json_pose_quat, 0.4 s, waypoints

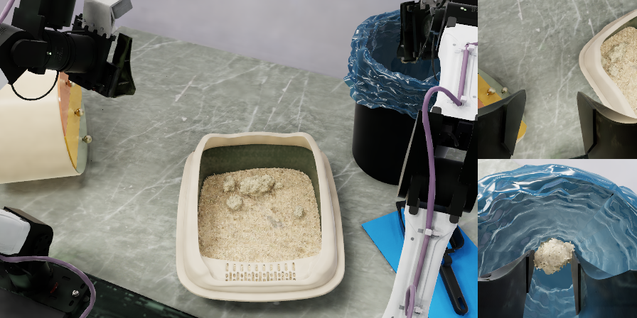R 580 -199 246, 69 46 -56, 55 -83 -1, 45. L 274 248 276, 78 -21 -59, -25 -97 1, 60. Camera -368 -250 903, 63 27 -73, 38 -92 -2
{"right": {"position": [0.580, -0.199, 0.246], "rotation": [0.140, -0.847, -0.253, -0.446], "gripper": 0.045}, "left": {"position": [0.274, 0.248, 0.276], "rotation": [0.061, 0.886, -0.111, 0.446], "gripper": 0.060}}

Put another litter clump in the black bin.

{"right": {"position": [0.581, -0.198, 0.245], "rotation": [0.141, -0.847, -0.253, -0.447], "gripper": 0.004}, "left": {"position": [0.274, 0.248, 0.275], "rotation": [0.061, 0.886, -0.111, 0.447]}}
